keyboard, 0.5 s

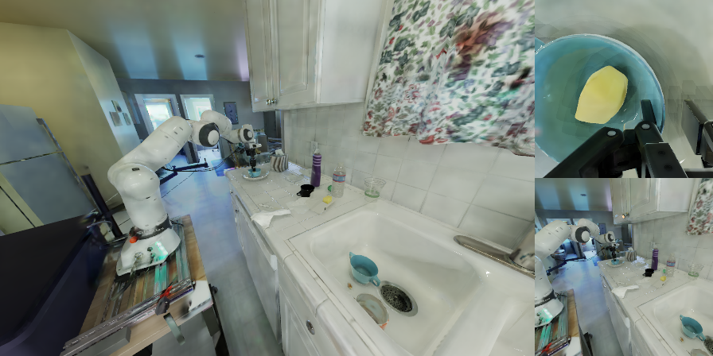R -138 401 1147, 7 98 -18, -35 19 92, 26. Camera 656, -2 39 92, 100 6 0

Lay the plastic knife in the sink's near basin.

> a1 r46 w1 e1
